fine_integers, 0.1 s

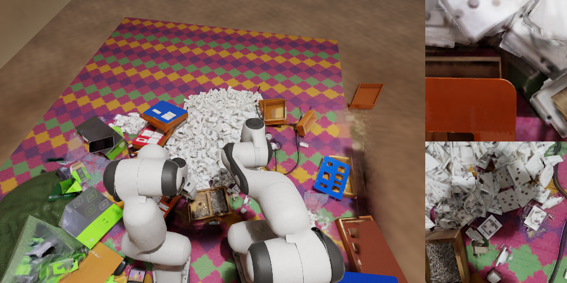R 331 -198 314, -1 0 -100, -2 -100 0, 77. L 319 149 60, -10 13 -99, -55 -83 -5, 22. Camera -188 -7 1265, 56 -4 -82, -9 -100 -1
33126,-19772,31386,-31386,263,180,7725,31870,14905,6034,-29118,8733,1975,2186

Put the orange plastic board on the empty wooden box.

33125,-19772,31385,-31386,262,181,7725,31937,14834,5649,-29122,8703,1946,0
